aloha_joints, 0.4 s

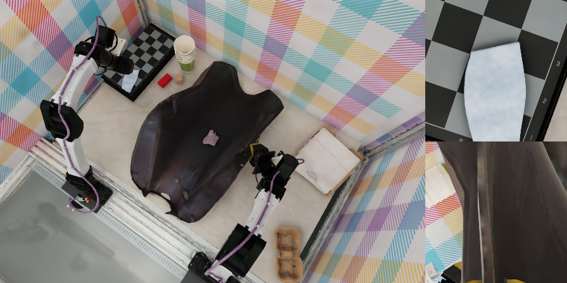R joints 0 107 70 -5 -52 78, 462 -170 165, 46 79 -41, -53 -13 -84, 8. L joints 18 116 112 -63 1 1, 456 450 180, 35 11 -93, 29 -96 0, 69. Camera 110 -223 1293, 24 16 -96, 55 -83 0
[0.309, 2.026, 1.949, -1.102, 0.013, 0.011, 0.74, 0.005, 1.866, 1.223, -0.082, -0.912, 1.364, 0.08]

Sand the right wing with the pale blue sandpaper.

[0.297, 2.444, 2.259, -1.338, 0.010, -0.018, 0.80, 0.005, 1.866, 1.223, -0.082, -0.913, 1.364, 0.00]
